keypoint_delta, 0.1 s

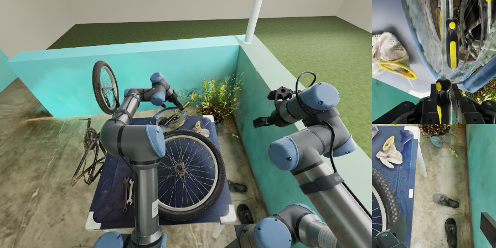R 339 556 488, -4 89 46, 99 -1 10, 87. L -48 810 880, 42 90 12, -52 13 84, 19. Camera 969, -1 74 67, 100 2 0

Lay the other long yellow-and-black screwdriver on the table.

L494451502489506474471511507
